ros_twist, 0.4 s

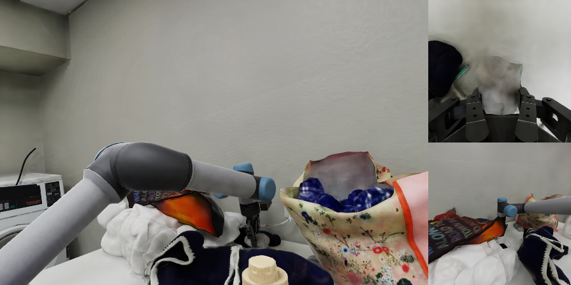R 845 107 47, 10 -7 -99, -92 -37 -6, 41. Camera 31 -507 444, 71 71 -1, 70 -71 -6

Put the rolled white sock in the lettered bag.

twist: {linear: {x: 0.000, y: 0.000, z: 0.001}, angular: {x: 0.00, y: 0.00, z: 0.00}}
gripper: {position: 0.001}
